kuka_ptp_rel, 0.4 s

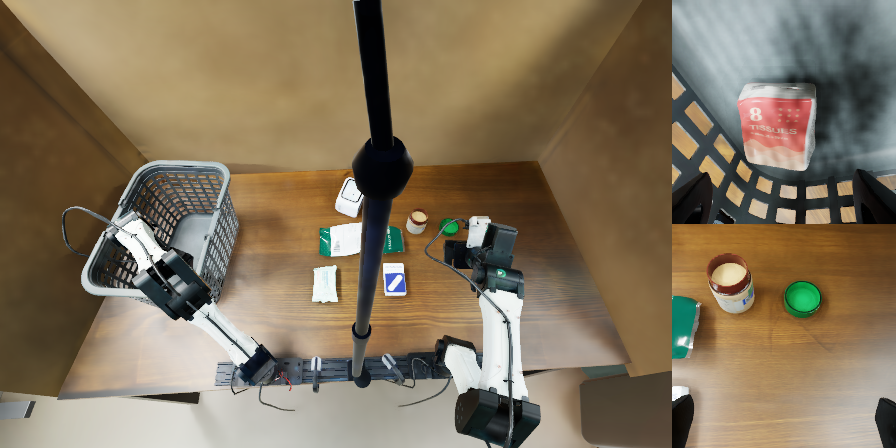R joints -17 53 52 -45 -6 -11, 270 -314 222, 69 -10 -72, -8 -100 5, 102. L joints 45 123 108 -89 -3 -19, 248 509 115, -19 -13 -97, 87 -48 -10, 71. Camera -124 41 993, 53 0 -85, -3 -100 -2

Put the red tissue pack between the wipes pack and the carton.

R: GRIP(102.0)
L: PTP_REL {A1 -0.05, A2 -1.43, A3 -3.26, A4 2.50, A5 -0.51, A6 0.36}
L: GRIP(70.2)
